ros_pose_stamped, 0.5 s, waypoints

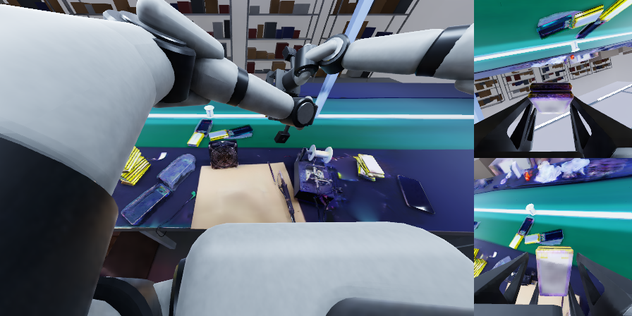R 622 -88 295, 71 34 -62, 23 -94 -25, 84. L 570 -91 245, 88 32 -36, -23 94 25, 60. Base. Camera 65 61 494, 70 -1 -72, -1 -100 0
right_pose: {position: {x: 0.6223, y: -0.0879, z: 0.2954}, orientation: {x: -0.899, y: -0.056, z: -0.403, w: 0.162}}
right_gripper: {position: 0.0843}
left_pose: {position: {x: 0.5699, y: -0.0907, z: 0.2446}, orientation: {x: -0.028, y: 0.823, z: 0.173, w: 0.540}}
left_gripper: {position: 0.0602}
base: {forward: 0.0000, left: 0.0000, turn_left: 0.000}

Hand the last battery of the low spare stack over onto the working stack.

right_pose: {position: {x: 0.6121, y: -0.0869, z: 0.3057}, orientation: {x: -0.901, y: -0.062, z: -0.396, w: 0.163}}
right_gripper: {position: 0.0857}
left_pose: {position: {x: 0.5598, y: -0.0903, z: 0.2387}, orientation: {x: -0.025, y: 0.824, z: 0.160, w: 0.543}}
left_gripper: {position: 0.0191}
base: {forward: 0.0000, left: 0.0000, turn_left: -0.001}
